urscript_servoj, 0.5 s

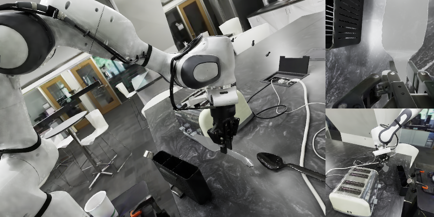R joints -21 29 21 -114 -8 122 73, 515 4 103, -33 7 -94, 89 37 -29, 22. Camera 333 -548 505, 12 95 -30, 83 -26 -49
servoj([-0.3676, 0.5048, 0.3686, -1.9962, -0.1358, 2.1293, 1.2663])
rq_move(191)

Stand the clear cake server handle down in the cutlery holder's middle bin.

servoj([-0.4321, 0.4559, 0.4972, -1.9201, -0.0070, 1.7156, 0.8751])
rq_move(254)
